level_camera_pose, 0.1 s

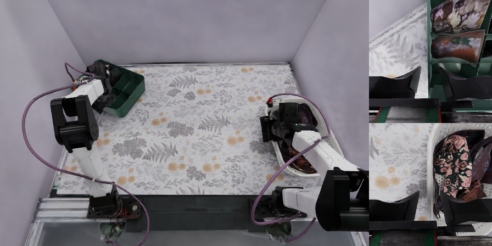R 348 780 407, 7 82 57, 99 -14 8, 57. L -404 796 573, -53 81 27, 45 0 89, 54. Camera 852, -2 86 52, 100 2 0
R587695352507582557599486508057 L399699393447581527545500589054

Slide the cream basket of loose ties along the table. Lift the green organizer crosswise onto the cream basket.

R587695352507582557599486508056 L399699394448581527546500589054
